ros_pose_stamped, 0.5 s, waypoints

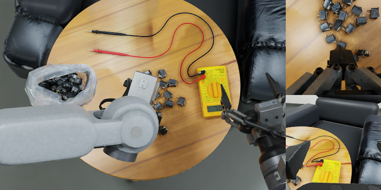R 418 -211 164, 95 15 -27, 15 -99 -1, 98. L 390 4 68, 27 -12 -96, -41 -91 0, 0. Camera 170 28 1112, 24 -2 -97, -10 -99 0
right_pose: {position: {x: 0.4182, y: -0.2111, z: 0.1638}, orientation: {x: -0.794, y: -0.057, z: -0.603, w: 0.049}}
right_gripper: {position: 0.0984}
left_pose: {position: {x: 0.3905, y: 0.0037, z: 0.0675}, orientation: {x: 0.967, y: -0.206, z: 0.147, w: 0.031}}
left_gripper: {position: 0.0000}

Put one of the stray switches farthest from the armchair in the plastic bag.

left_pose: {position: {x: 0.3770, y: -0.0098, z: 0.0661}, orientation: {x: 0.869, y: -0.472, z: 0.131, w: 0.069}}
left_gripper: {position: 0.0340}
